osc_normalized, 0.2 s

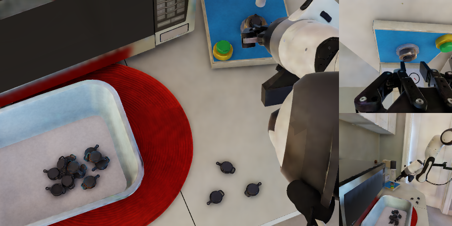R 717 -284 91, 70 -9 -71, 14 99 0, 33. Camera 162 90 954, 45 -14 -88, -31 -95 0

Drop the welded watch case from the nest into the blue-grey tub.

[0.043, -0.009, -0.023, 0.000, 0.000, 0.000, 0.24]
